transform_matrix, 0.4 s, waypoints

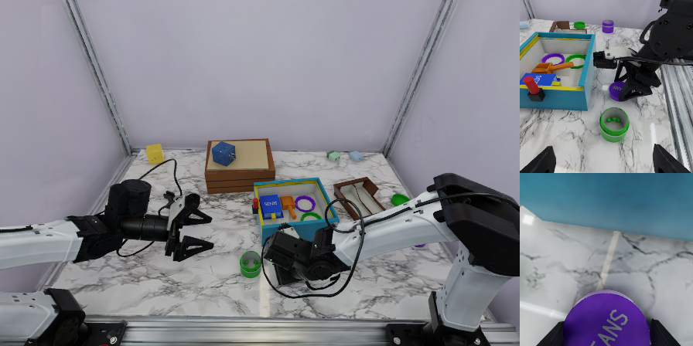R 178 -91 19, 48 13 -87, 27 -96 0, 61. L 185 120 161, 17 -92 -35, -98 -19 3, 77. Camera -180 1 658, 76 -1 -64, 0 -100 1
right matrix: 0.836 0.271 0.478 0.178 0.238 -0.962 0.131 -0.091 0.495 0.004 -0.869 0.019; gripper: 0.061
left matrix: 0.093 -0.981 0.169 0.185 -0.339 -0.191 -0.921 0.120 0.936 0.028 -0.351 0.161; gripper: 0.077

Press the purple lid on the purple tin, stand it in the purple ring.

right matrix: 0.836 0.209 0.508 0.188 0.199 -0.977 0.074 -0.154 0.512 0.040 -0.858 0.088; gripper: 0.050
left matrix: 0.094 -0.981 0.169 0.185 -0.340 -0.191 -0.921 0.120 0.936 0.029 -0.351 0.161
